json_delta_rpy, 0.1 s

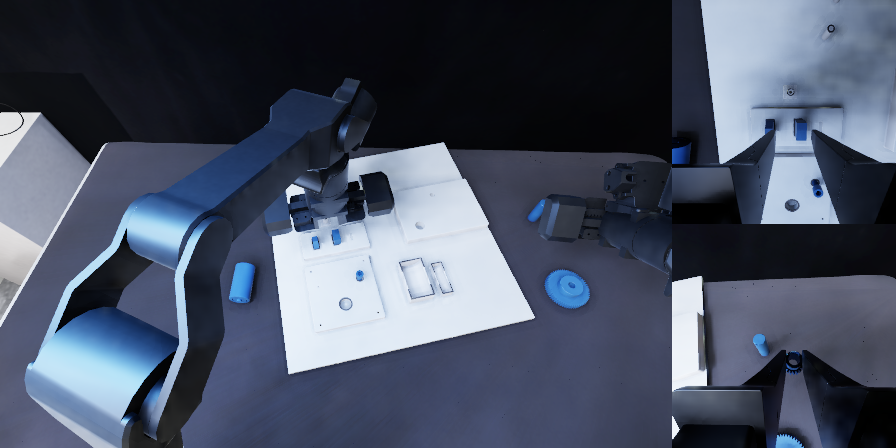R 430 -286 85, 74 -6 -67, -9 -100 0, 12. L 410 116 68, 16 4 -99, 25 -97 0, 32. Camera 118 70 538, 52 6 -85, 5 -100 -4

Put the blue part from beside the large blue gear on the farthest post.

{"right": {"grip": 0.07}, "left": {"position": {"x": 8.4, "y": 26.4, "z": -2.4}, "rotation": {"roll": 0.0, "pitch": -0.1, "yaw": -0.9}}}
